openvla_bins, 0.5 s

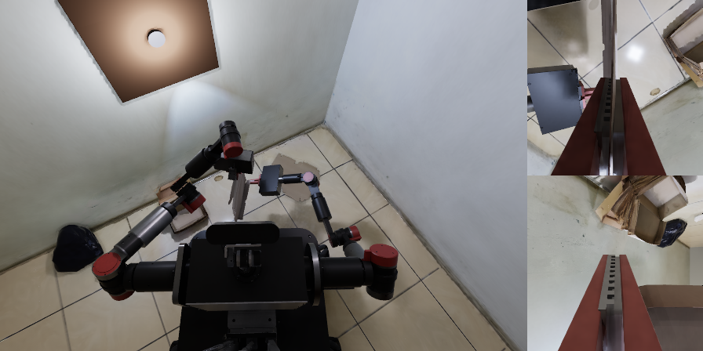R -66 32 1337, -90 8 43, -15 87 -47, 0. L -106 3 1074, 0 49 87, -99 -13 7, 1. Camera 1490, 0 -48 -88

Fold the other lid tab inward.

126 126 109 128 128 128 0 128 128 128 128 128 128 0
